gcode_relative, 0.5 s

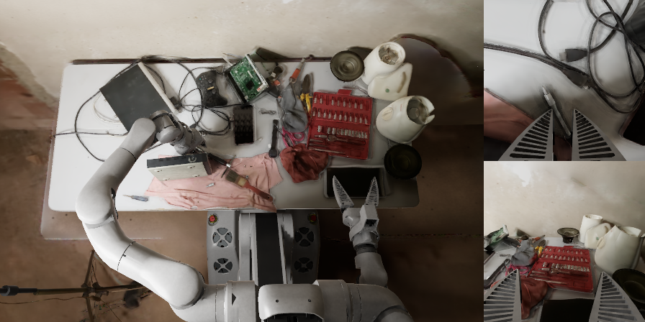R 350 -273 192, 93 -4 -38, -4 -100 1, 119. L 514 260 27, 9 -22 -97, 55 -80 23, 28. Camera 96 97 1406, 26 0 -97, 0 -100 0

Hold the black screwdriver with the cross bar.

T1 G91 G1 X0.0 Y0.0 Z0.0 A0.0 B0.0 C0.0 S118.5
T2 G91 G1 X8.7 Y-6.6 Z-2.4 A-3.1 B-0.3 C9.1 S16.2
